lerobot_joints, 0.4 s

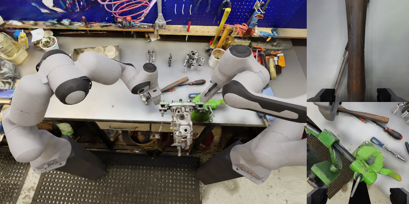R joints -1 -41 -1 -158 1 118 45, 226 -285 320, 0 3 -100, 71 -70 -2, 78. L joints 2 39 1 -110 -1 148 52, 360 16 35, -1 0 -100, -87 -50 1, 50. Camera -218 -17 1077, 45 1 -89, 3 -100 1
{"right_j1.pos": -1.1, "right_j2.pos": -41.4, "right_j3.pos": -0.9, "right_j4.pos": -158.0, "right_j5.pos": 0.7, "right_j6.pos": 118.0, "right_j7.pos": 45.1, "right_grip.pos": 100, "left_j1.pos": 2.3, "left_j2.pos": 38.8, "left_j3.pos": 0.8, "left_j4.pos": -109.6, "left_j5.pos": -1.5, "left_j6.pos": 148.0, "left_j7.pos": 52.0, "left_grip.pos": 64}

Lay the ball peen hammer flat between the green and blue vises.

{"right_j1.pos": -1.1, "right_j2.pos": -41.4, "right_j3.pos": -0.9, "right_j4.pos": -158.0, "right_j5.pos": 0.7, "right_j6.pos": 118.0, "right_j7.pos": 45.1, "right_grip.pos": 100, "left_j1.pos": 2.1, "left_j2.pos": 41.7, "left_j3.pos": 0.9, "left_j4.pos": -106.6, "left_j5.pos": -1.4, "left_j6.pos": 147.9, "left_j7.pos": 51.6, "left_grip.pos": 66}
